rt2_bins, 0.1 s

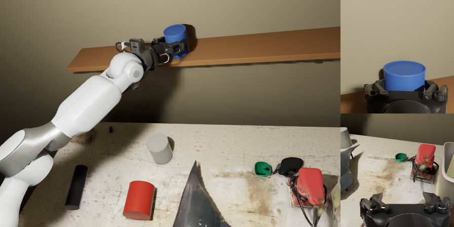R 295 -455 150, 75 30 -59, 36 -93 -2, 89. L 902 -12 483, 92 -35 -17, -35 -94 1, 84. Camera 157 -210 894, 64 27 -72, 18 -96 -20

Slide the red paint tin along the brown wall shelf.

0 128 128 128 128 128 128 0 128 128 128 128 128 128 134
